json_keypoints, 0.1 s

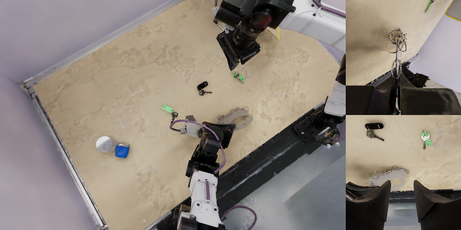R 322 -101 183, 13 -1 -99, -7 -100 0, 39. L 167 0 68, 33 -74 -59, 48 -40 78, 2. Camera 159 252 809, 20 -14 -97, -55 -83 0
{"right": {"points": [306.0, -100.4, 301.7, 323.4, -71.9, 182.8, 319.6, -130.6, 182.7]}, "left": {"points": [127.1, 89.2, 138.5, 171.8, -4.0, 76.6, 161.3, 4.7, 59.6]}}

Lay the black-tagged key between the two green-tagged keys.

{"right": {"points": [307.2, -101.8, 298.9, 324.1, -74.2, 179.5, 319.5, -133.9, 180.1]}, "left": {"points": [126.2, 91.5, 135.4, 175.2, -0.4, 75.0, 165.9, 7.3, 59.0]}}
